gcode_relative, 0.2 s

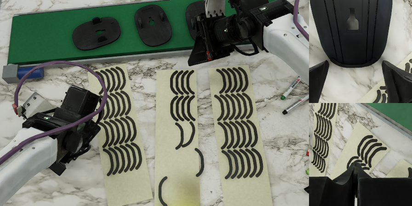R 426 -2 99, 17 72 -67, 48 -66 -58, 0. L 234 283 21, 29 40 -87, 81 -59 0, 87. Camera 4 0 852, 38 10 -92, 4 -99 -9

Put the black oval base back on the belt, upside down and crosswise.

T2 G91 G1 X2.0 Y3.0 Z-0.6 A0.0 B0.0 C0.0 S87.4
